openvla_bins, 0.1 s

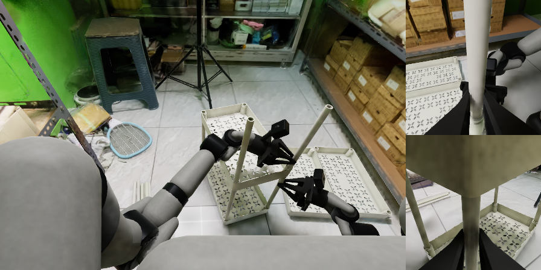R 268 165 682, -88 -28 39, 47 -63 62, 14. L 261 72 590, 92 39 1, -29 70 -65, 13. Base. Camera 827, 1 -70 -72

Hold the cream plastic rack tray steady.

128 128 128 128 128 128 0 129 128 126 129 129 128 102 128 128 128
